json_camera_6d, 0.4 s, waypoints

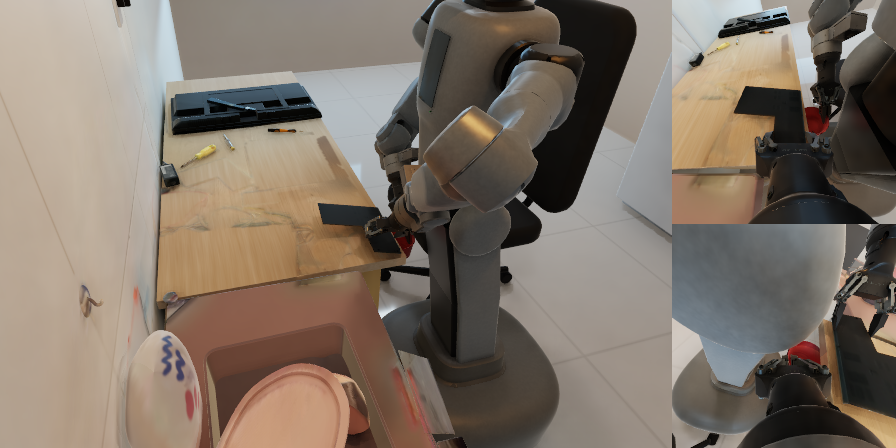R 204 45 1336, 13 97 -18, -86 2 -52, 6. L 112 31 1216, -25 30 92, 96 -1 26, 75. Camera 754, 0 -82 -57
{"right": {"position": [0.204, 0.045, 1.336], "rotation": [0.499, -0.223, -0.837, -0.856, 0.020, -0.516], "gripper": 0.006}, "left": {"position": [0.112, 0.031, 1.216], "rotation": [-0.093, -0.952, 0.290, 0.965, -0.015, 0.262], "gripper": 0.075}}

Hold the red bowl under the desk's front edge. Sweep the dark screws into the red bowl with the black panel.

{"right": {"position": [0.205, 0.045, 1.336], "rotation": [0.498, -0.223, -0.838, -0.857, 0.019, -0.515], "gripper": 0.000}, "left": {"position": [0.107, 0.027, 1.211], "rotation": [-0.089, -0.955, 0.282, 0.965, -0.012, 0.262], "gripper": 0.034}}
